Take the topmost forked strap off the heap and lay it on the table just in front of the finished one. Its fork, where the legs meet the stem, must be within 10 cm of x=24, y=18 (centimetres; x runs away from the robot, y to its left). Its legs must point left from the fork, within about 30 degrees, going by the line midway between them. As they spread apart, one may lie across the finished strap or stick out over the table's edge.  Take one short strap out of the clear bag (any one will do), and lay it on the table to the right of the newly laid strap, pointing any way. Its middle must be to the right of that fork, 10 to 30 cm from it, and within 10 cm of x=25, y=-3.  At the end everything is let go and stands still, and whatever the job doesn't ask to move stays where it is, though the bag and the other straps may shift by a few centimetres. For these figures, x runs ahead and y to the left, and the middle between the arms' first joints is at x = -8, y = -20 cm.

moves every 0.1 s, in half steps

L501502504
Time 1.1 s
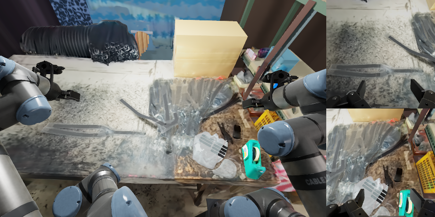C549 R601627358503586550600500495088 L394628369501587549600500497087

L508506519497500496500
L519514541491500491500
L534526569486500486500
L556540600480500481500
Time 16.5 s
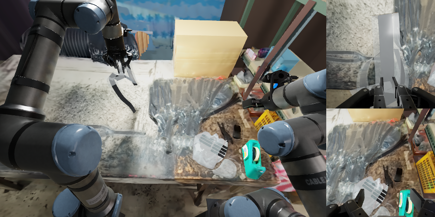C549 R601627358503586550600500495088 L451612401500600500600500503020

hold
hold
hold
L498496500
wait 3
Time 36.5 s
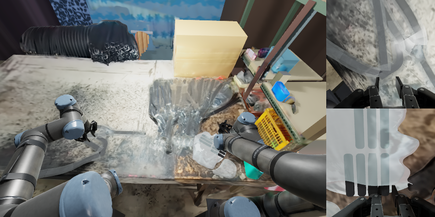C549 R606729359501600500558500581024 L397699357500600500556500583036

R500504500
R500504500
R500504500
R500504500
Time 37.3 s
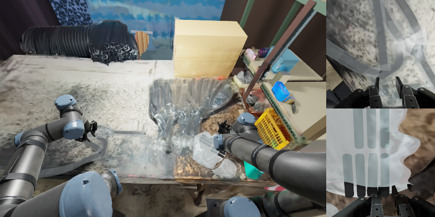C549 R606730359501600500558500581024 L397699357500600500556500583036

hold
R500500500500500500477
R500500500500500500477
R500500500500500500477
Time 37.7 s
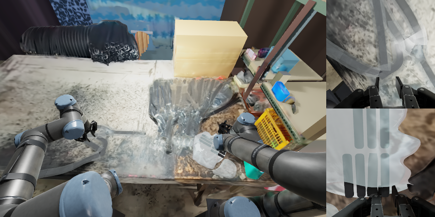C549 R606730359501600500558500581020 L397699357500600500556500583036

hold
R500500500500500500485
R500500500500500500485
R500500500500500500485
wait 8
R509490493495500493490
R518478488490500487490
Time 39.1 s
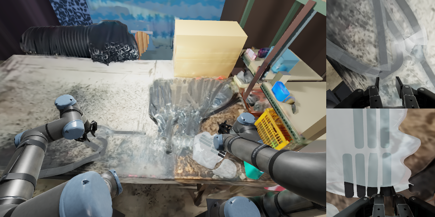C549 R607730359501600499558500581016 L397699357500600500556500583036

R531468478481500473490
R542458471474500463490
R549452466467500456490
R553448464464500449490
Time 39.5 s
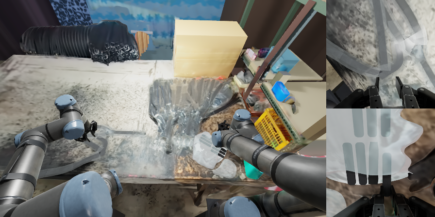C549 R611726355515598489558500581016 L397699357500600500556500583036

R546416469471500458490
R537384476480500469490
R526350483488500480490
R520328488493500489490
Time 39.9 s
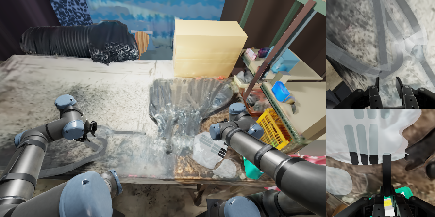C549 R616714352529594479558500581016 L397699357500600500556500583036

R513314492
R509354493
R509350493
R507392495
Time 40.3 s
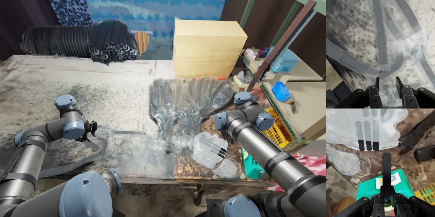C549 R617695351530593478558500581016 L397699357500600500556500583036

R504424497
R504454499
R502476498
R502488500
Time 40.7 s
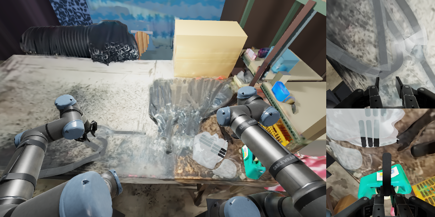C549 R617688351530593478558500581016 L397699357500600500556500583036

R502492500
R502496500
hold
hold
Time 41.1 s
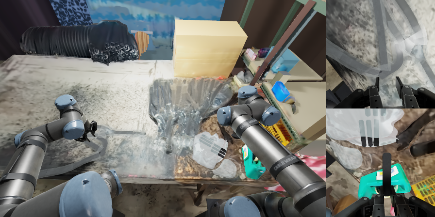C549 R618687351530593478558500581016 L397699357500600500556500583036

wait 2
R489504509502498500490
R457512535506496503490
R407526571510494503490
R341544609513492508490
R269562641519488510490
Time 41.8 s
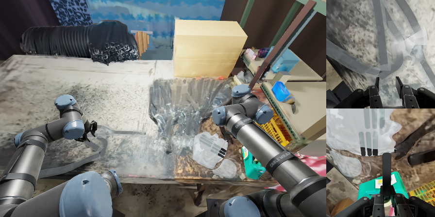C549 R608690358530594482557498582016 L397699357500600500556500583036

R300552616515490510490
R243566620519488512490
R302550583513492510490
R236568580514490514490
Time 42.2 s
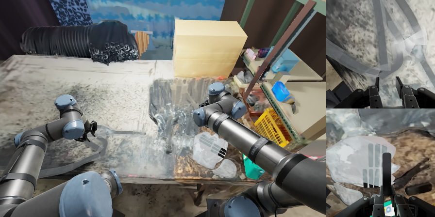C549 R581696373526596490553494585016 L397699357500600500556500583036

R292554555511492511490
R216574548512488516490
R277558529508490513490
R203578510510488517490
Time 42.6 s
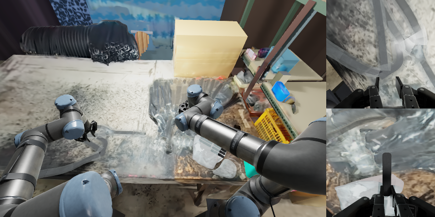C549 R552704379521598496550493586016 L397699357500600500556500583036

R268562500506492515490
R203580472508488519490
R270564470504492515490
R216580437504488519490
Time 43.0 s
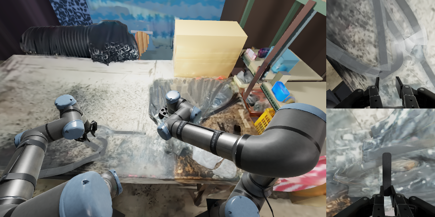C549 R521712378514599500547493588016 L397699357500600500556500583036

R283564443502492514490
R243578410502490516490
R306560424501492512490
R279572394498490514490
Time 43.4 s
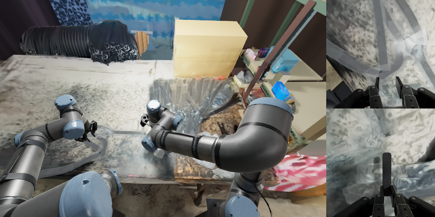C549 R493720370508600502544495590016 L397699357500600500556500583036

R277576376498490516490
R323562396497492512490
R340558394497492512490
R380546413497494508490
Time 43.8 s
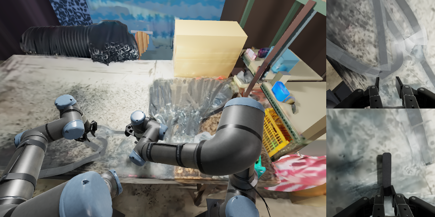C549 R470728357502600501541498591016 L397699357500600500556500583036

R417532437497496506490
R449520459
R471512476
R486508486
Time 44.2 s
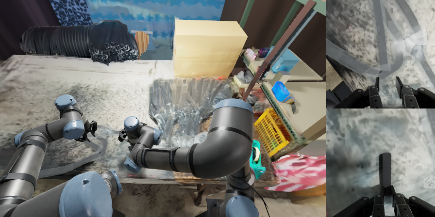C549 R462731352500600500539500592016 L397699357500600500556500583036

R493504493
R497504496
hold
hold
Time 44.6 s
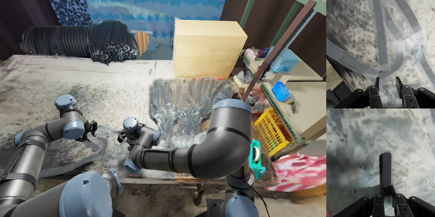C549 R461731351500600500539500592016 L397699357500600500556500583036

hold
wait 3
R502498502500500500517
R502498502500500500517
R502498500500500500517
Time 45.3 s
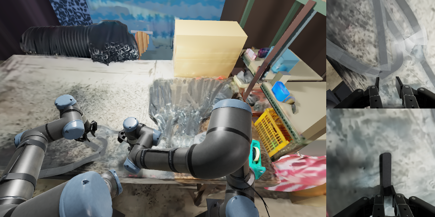C549 R462731351500600500539500592016 L397699357500600500556500583036

R500498500500500500517
R500498500500500500517
hold
hold
